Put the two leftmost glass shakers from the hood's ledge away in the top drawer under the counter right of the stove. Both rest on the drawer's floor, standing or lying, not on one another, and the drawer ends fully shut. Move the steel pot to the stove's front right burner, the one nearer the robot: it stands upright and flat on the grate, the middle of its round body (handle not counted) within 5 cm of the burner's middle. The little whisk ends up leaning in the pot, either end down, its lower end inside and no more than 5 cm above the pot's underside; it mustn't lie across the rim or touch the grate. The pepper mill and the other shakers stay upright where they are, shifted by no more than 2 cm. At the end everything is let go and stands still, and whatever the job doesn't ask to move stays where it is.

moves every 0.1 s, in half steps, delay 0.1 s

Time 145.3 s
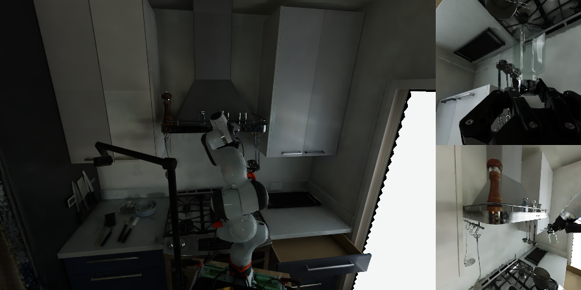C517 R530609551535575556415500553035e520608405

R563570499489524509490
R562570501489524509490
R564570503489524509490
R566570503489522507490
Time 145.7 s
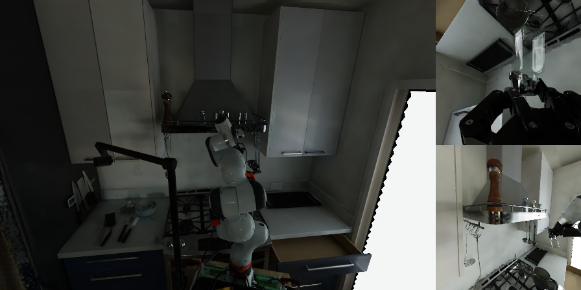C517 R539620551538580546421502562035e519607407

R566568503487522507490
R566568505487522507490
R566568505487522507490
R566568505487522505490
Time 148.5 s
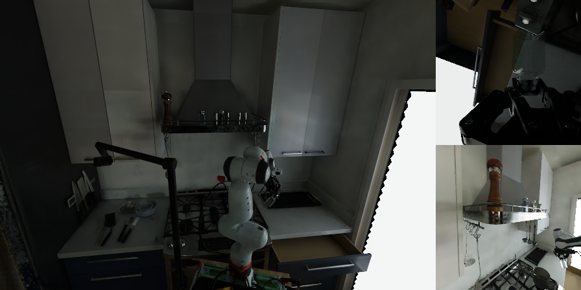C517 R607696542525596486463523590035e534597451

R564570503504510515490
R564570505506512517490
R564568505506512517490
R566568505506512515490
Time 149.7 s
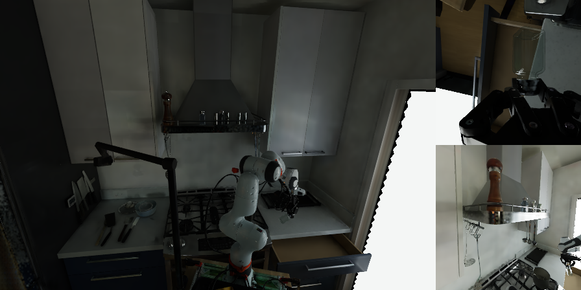C517 R634727532502599484474516595035e555604471

R574570500509510513490
R577570499509512513490
R577570499509512513490
R579572499509510513490
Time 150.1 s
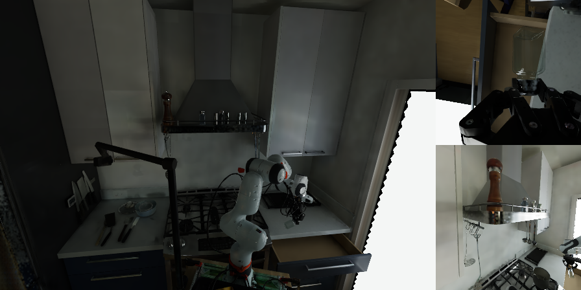C517 R643736529494599486477512597035e564610477

R579572497509510513490
R577570497509510513490
R575570494508512515490
R573568494508512517490
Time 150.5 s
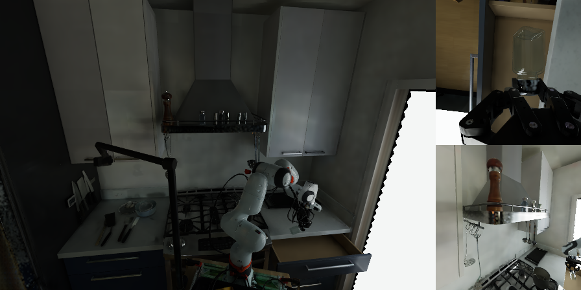C517 R653747525487599490481507598035e574618480

R571566494508512517490
R563574499508510515490
R554582502506508515490
R545584507507506513490
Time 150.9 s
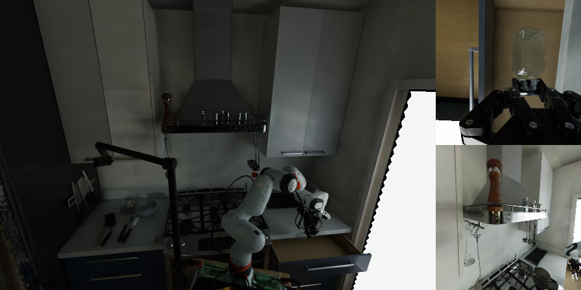C517 R662757521480598493485504599035e584628482

R535590512507506511490
R528594515505506509490
R522594517505504507490
R518596518506504505490
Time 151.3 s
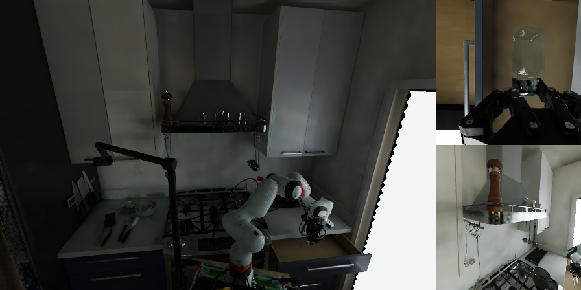C517 R665771519476597494486503599035e591638484

R518598520506504503490
R520598520506504501490
R520600520506504499490
R518602520504504496490
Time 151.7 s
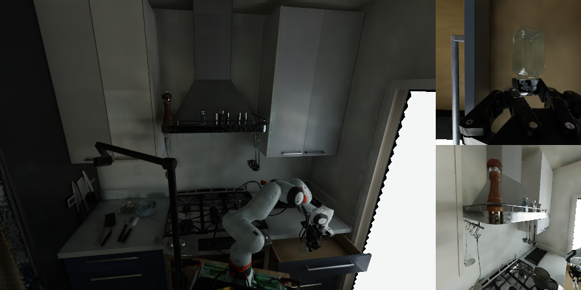C517 R666785519473596494487502599035e596648486

R518596520504504496490
R518574520504504496490
R518562520506504497490
R518550520506504497490
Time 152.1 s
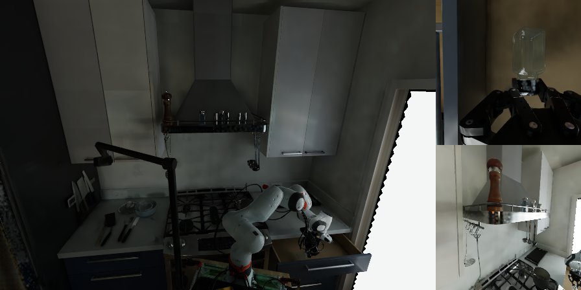C517 R666797519473596494487503599035e599657487

R516544520506504497490
R516540520506504497490
R514536520506504497490
R514532518506504497490
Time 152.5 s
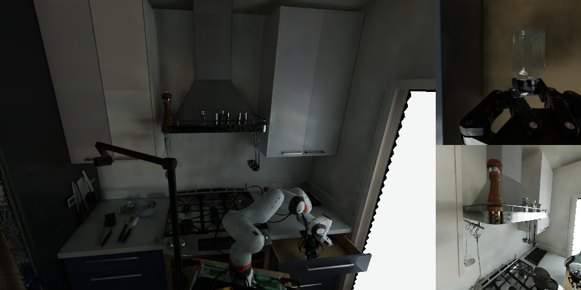C517 R666802519473596494487502599035e600662487

R512526517504504496490
R512524517504504496490
R512524517504504496490
R510524517504504496490
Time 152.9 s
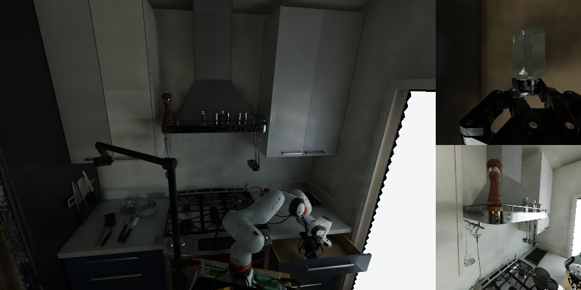C517 R666805519473596494487502599035e600664488

R510522515504504496490
R510518515504504496490
R510512515504504496490
R510508515506504497490
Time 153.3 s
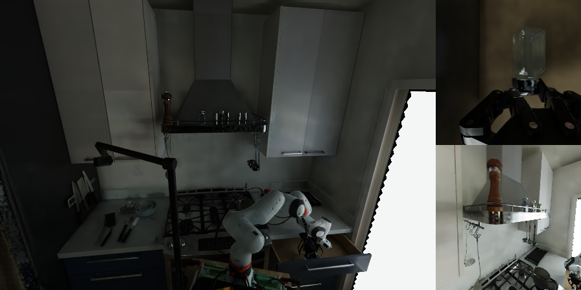C517 R666807519473596494487502599035e601666488

R510506515506504497490
R510506515504504496490
R509506513
R505506509
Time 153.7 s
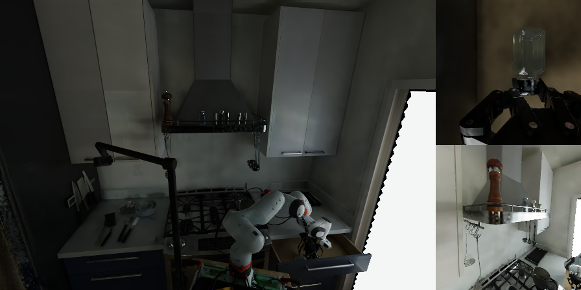C517 R667807521474596496488501599035e601666488

R501504506
R500504502
R500504500
R500504500
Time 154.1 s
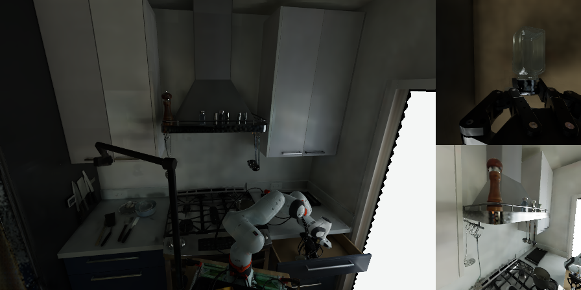C517 R668808521474597497488500599035e601667488

R500504500
R500504500
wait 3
R498502500500500500517
R498502500500500500517
R498500500500500500517
R498498500500500500510
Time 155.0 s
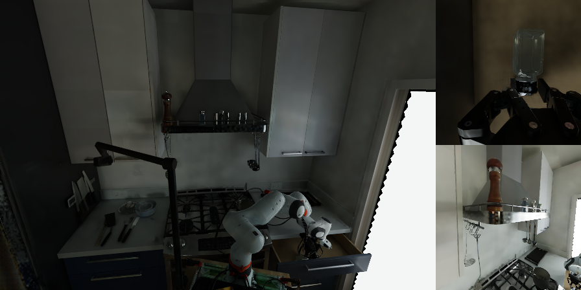C517 R668809521475597497488500599049e601668488

R500492500
R500490500
R500490500
R498492500
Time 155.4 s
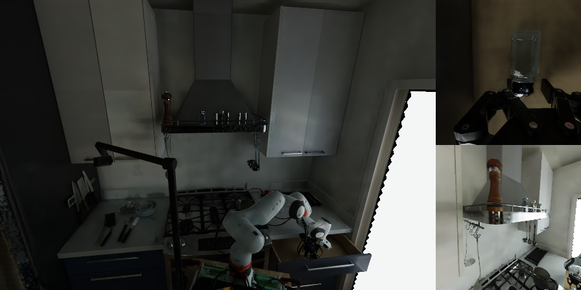C517 R668809522475597497488500599051e601668488

R498492500
R496492498
R496492498
R496494498
R496494498
R494496497
R494498495
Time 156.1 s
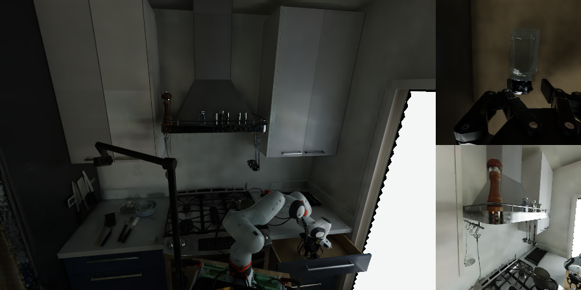C517 R669808522475597497488500599051e601668488

R493498495
R494498495
R494498497
R496498498
hold
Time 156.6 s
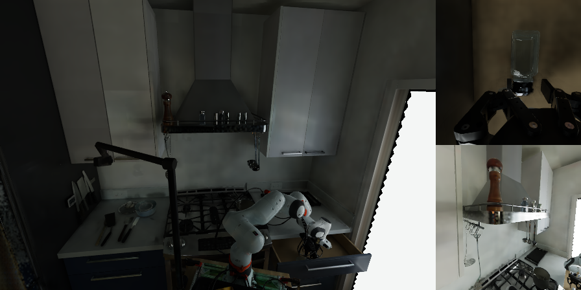C517 R668808521475597497488500599051e601667488

hold
hold
hold
R500458500
R502416500
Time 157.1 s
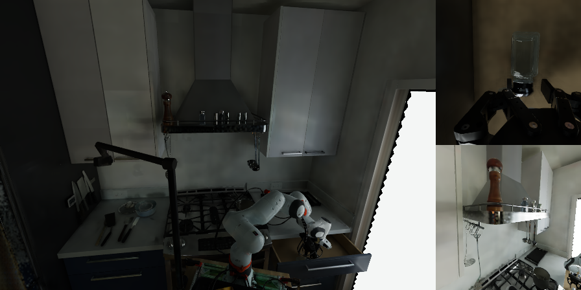C517 R668808521475597497488500599051e600665488

R500372500
R498344498
R493330495
R489330493
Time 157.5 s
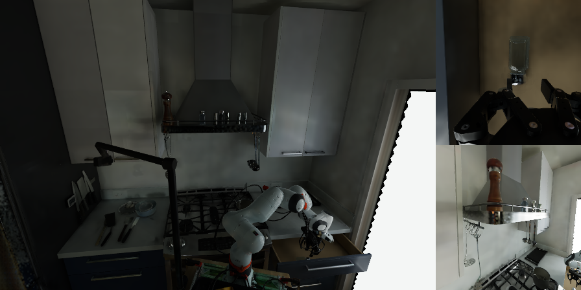C517 R669788523475597498488499599051e597653487

R483336494
R478342496496498498500
R457356507493494491500
R438366517492490485500
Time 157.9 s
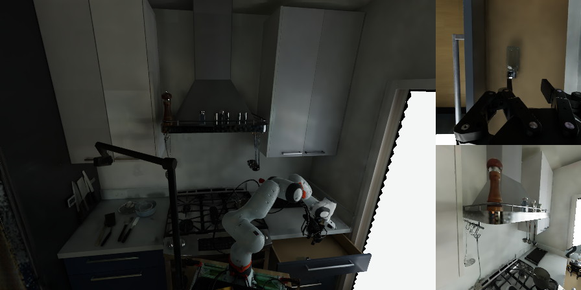C517 R668763524475597499488498599051e589636485

R416376529488486479500
R406382534487484474500
R405386538487482468500
R407388538492482465500
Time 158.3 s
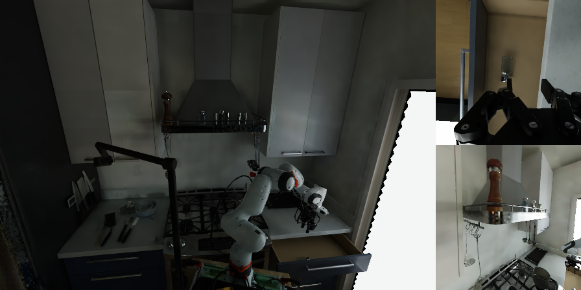C517 R654745531482598492479504598051e575621483

R411388536494482465500
R414386534496482465500
R416384535498482466500
R419382537500482464500
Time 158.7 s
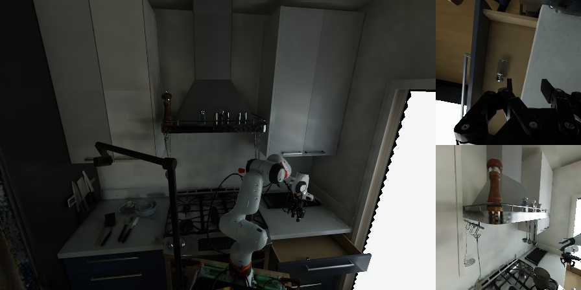C517 R638728538496599487470511595051e559608477

R419382541502482464500
R421380543504482466500
R418380545508480467500
R418378545508480469500
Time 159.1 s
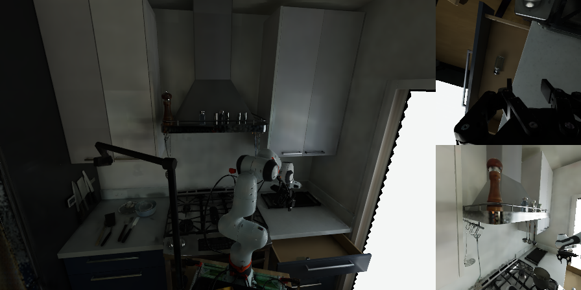C517 R624711544510599488462515591051e547601466

R415376541508480469500
R415374539508480469500
R413372536510480469500
R414370534511480471500
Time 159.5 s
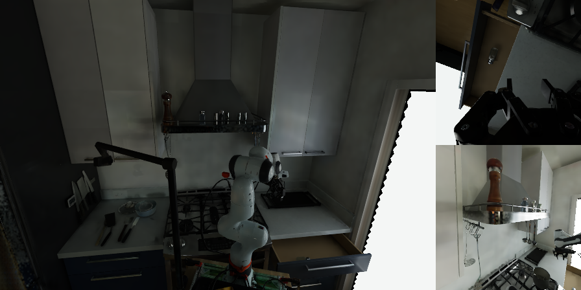C517 R609695550523597494454516587051e537597454

R414370532513478471500
R416368533515478472500
R414368531519478474500
R412368530521478474500
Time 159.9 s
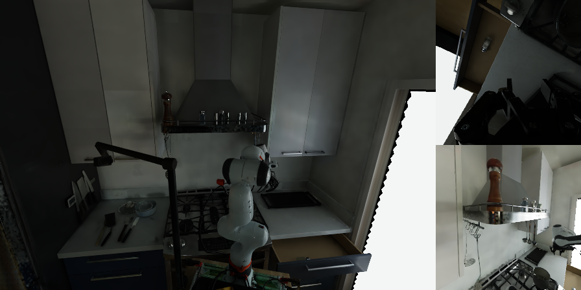C517 R593677555532595505445515582051e530597441

R410368526525476477500
R411368522527474477500
R409366518531472479500
R408366514532470482500
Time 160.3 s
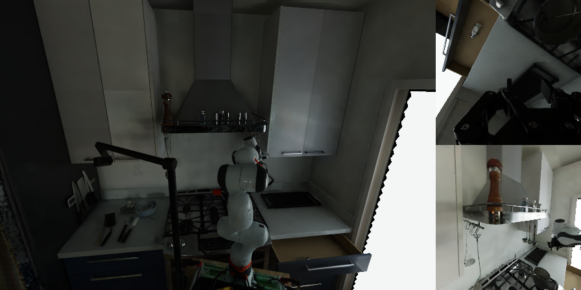C517 R578659558537591521436509576051e526599428

R408364514534468482500
R406364513536464484500
R404362513536462486500
R402362513536462488500
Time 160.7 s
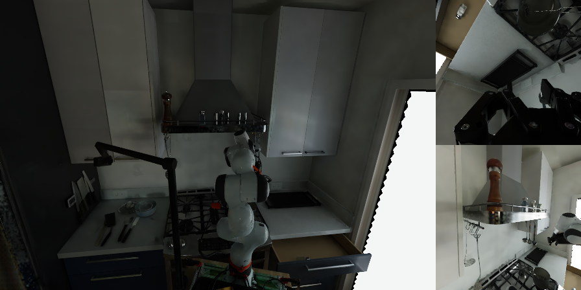C517 R563641557538584539425503566051e524603414

R400360511535462490500
R400360511533462490500
R398358509533460490500
R398352509531460489500
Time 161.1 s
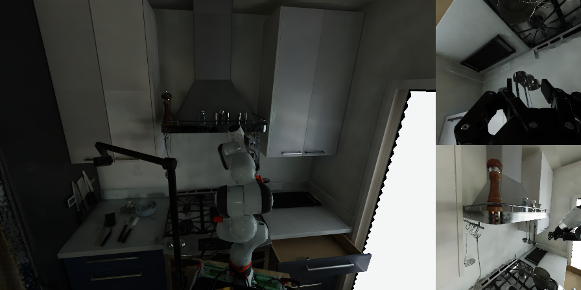C517 R548624556531576557414496552051e526608403

R398348509531460489500
R396344508531460491500
R397344506531460491500
R397342506529460491500
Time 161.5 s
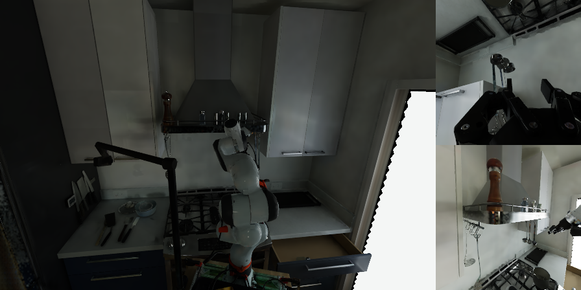C517 R534605553520566572406492533051e530612397

R397342504529462491500
R424380512523472493500
R424378512523472493500
R416372509523470491500
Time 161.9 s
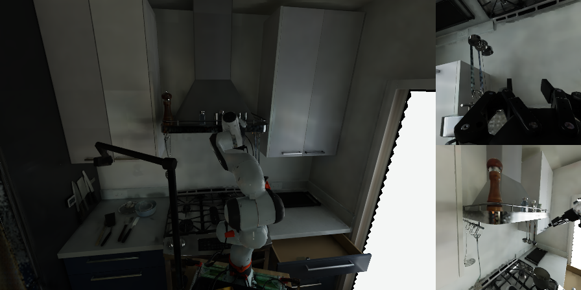C517 R522590550509558581402491517051e534613396

R403352505527464491500
R422380509521472492500
R420374509521472492500
R414368510523470493500
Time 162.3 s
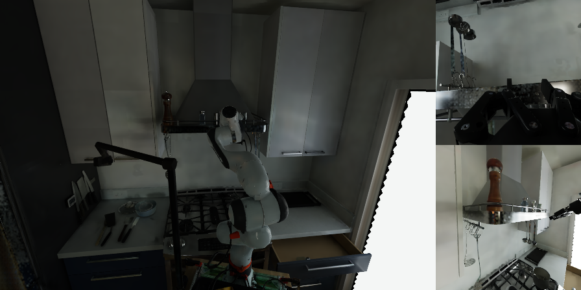C517 R512576547498551586400492502051e538613397

R400350509525464493500
R420378515521472494500
R416374513521472494500
R409368518521470492500
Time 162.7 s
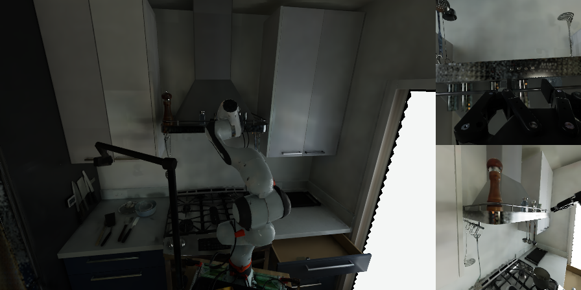C517 R501561543486544589401494487051e541611400

R395350516523466493500
R415378521519474494500
R424402552515482496500
R431426575511490495500
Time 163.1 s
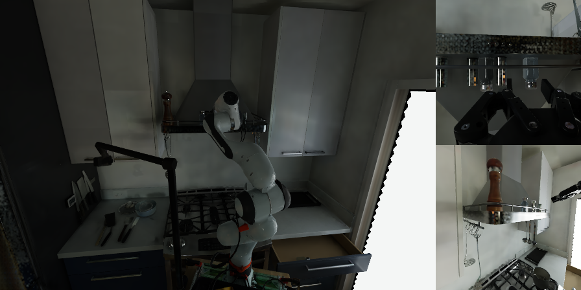C517 R491548542475538589403497474051e542607406

R432436589510492497500
R438442582510494497500
R447446577510496497500
R456448567510496499500
